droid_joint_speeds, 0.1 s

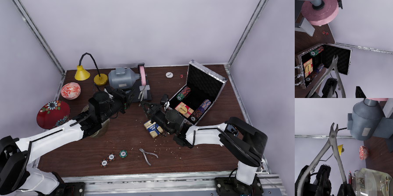R joints 55 110 54 56 11 88, 336 20 203, 72 69 0, 3 -4 -100, 6. L joints -44 88 58 18 -3 -95, 360 67 262, 74 -63 -22, 21 -8 97, 33. Camera -90 -2 882, 56 0 -83, -3 -100 -2

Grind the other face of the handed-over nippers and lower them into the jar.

[0.00, 0.00, 0.00, 0.00, 0.00, 0.00, 1.00, 0.02, 0.00, 0.00, 0.03, 0.05, 0.00, 0.64]
